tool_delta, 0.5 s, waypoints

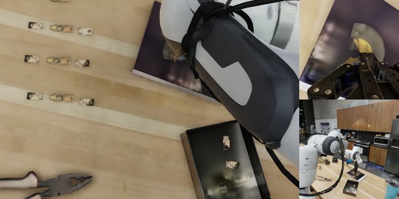R 262 661 322, 1 100 2, -22 -1 98, 11. Camera 695, 25 92 29, 96 -26 0

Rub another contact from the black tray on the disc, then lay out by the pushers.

R520504506502501393489
